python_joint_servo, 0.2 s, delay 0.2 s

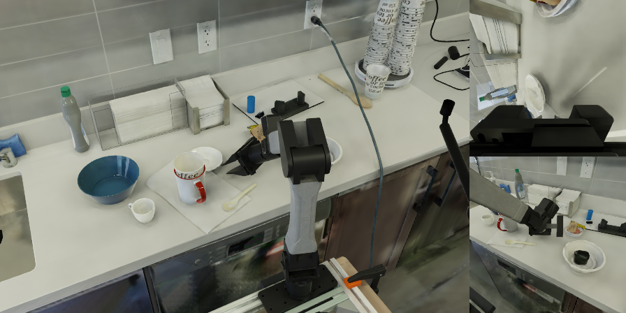R joints -18 101 57 -7 -36 56, 411 3 38, 67 41 -62, -55 -29 -78, 26. Camera -475 401 921, 68 -33 -65, -44 -90 -1
arm.servo_j([-0.314, 1.765, 0.999, -0.118, -0.635, 0.983])
arm.gripper.move(0.026)

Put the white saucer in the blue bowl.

arm.servo_j([-0.268, 1.835, 1.057, -0.036, -0.580, 1.035])
